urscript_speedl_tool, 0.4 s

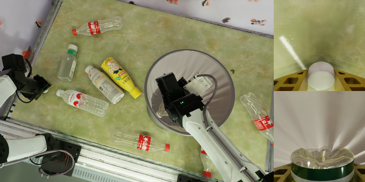R 211 657 174, 52 70 49, 64 5 -77, 52. L -407 755 197, -3 99 13, 68 -7 73, 29. Camera 773, 1 97 25, 100 -1 0

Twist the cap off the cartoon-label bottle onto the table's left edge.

speedl(in_tool([0.001, -0.004, 0.000, 0.02, 0.01, 0.02]), a=5) # right
rq_move(54) # right
speedl(in_tool([0.003, -0.001, 0.000, 0.00, 0.02, 0.00]), a=5) # left
rq_move(130) # left
